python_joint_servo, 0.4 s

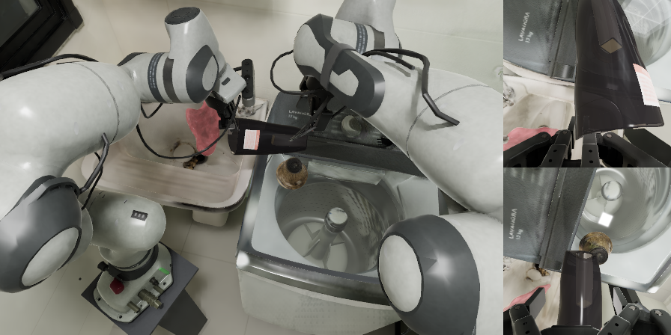R joints 7 15 31 -98 6 110 82, 478 97 632, -15 17 -97, -74 -67 0, 88. L joints 23 -34 -24 -154 -30 128 76, 400 266 580, 16 -18 -97, -84 -55 -3, 12. Camera -61 -96 1282, 45 29 -84, 55 -84 0
right.servo_j([0.121, 0.256, 0.539, -1.711, 0.113, 1.923, 1.428])
right.gripper.move(0.088)
left.servo_j([0.406, -0.593, -0.414, -2.694, -0.526, 2.239, 1.327])
left.gripper.move(0.012)

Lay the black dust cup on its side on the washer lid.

right.servo_j([0.127, 0.266, 0.541, -1.701, 0.107, 1.924, 1.436])
left.servo_j([0.402, -0.593, -0.421, -2.688, -0.530, 2.242, 1.318])
left.gripper.move(0.000)
